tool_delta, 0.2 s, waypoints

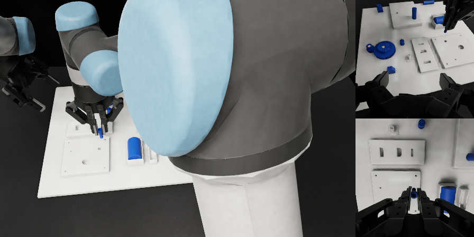R -178 615 594, 1 100 0, 99 -1 13, 11. L -323 611 701, 70 71 -9, -13 0 -99, 85. Camera 697, 1 70 71, 100 -1 0

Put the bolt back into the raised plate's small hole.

R502500498500500500489 L500500500500500500501
